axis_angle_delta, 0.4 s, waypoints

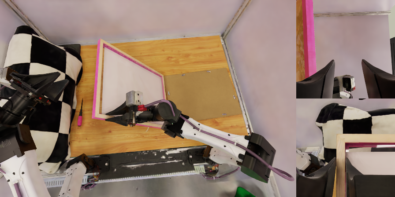R 175 124 331, 3 98 21, 100 -2 -6, 14. L 283 248 435, 81 -59 -2, 1 -1 100, 44. Camera 59 -8 844, 32 -2 -95, -8 -100 -1

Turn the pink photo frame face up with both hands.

right position: -0.8 -5.3 3.8; rotation: 0.97 -0.22 0.06 14.0; gripper: 0.0
left position: 0.9 -5.3 -2.3; rotation: -1.00 0.00 0.05 9.1; gripper: 4.5
